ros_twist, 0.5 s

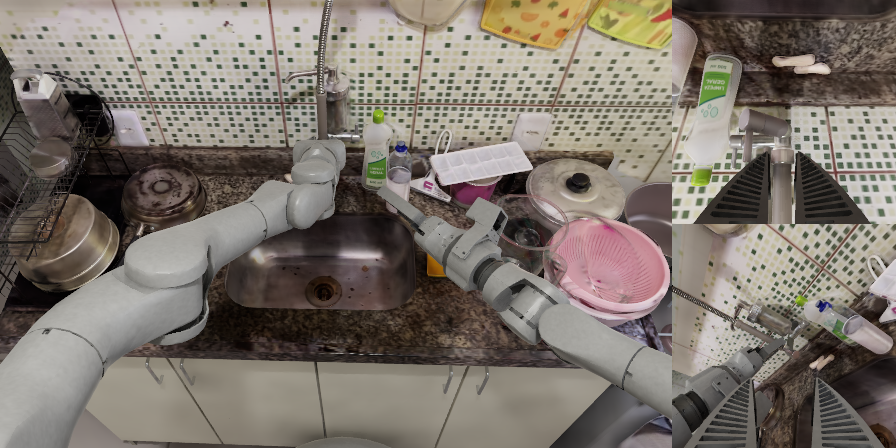R 643 -97 261, 79 56 -24, 12 -53 -84, 68. L 854 52 218, 87 2 -48, -2 100 0, 30. Camera -15 -29 1030, 62 4 -79, 3 -100 -3

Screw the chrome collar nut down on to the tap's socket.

right_twist: {linear: {x: 0.000, y: 0.000, z: 0.000}, angular: {x: 0.00, y: 0.00, z: 0.00}}
right_gripper: {position: 0.069}
left_twist: {linear: {x: 0.001, y: 0.002, z: 0.000}, angular: {x: -0.01, y: 0.00, z: -0.26}}
left_gripper: {position: 0.029}
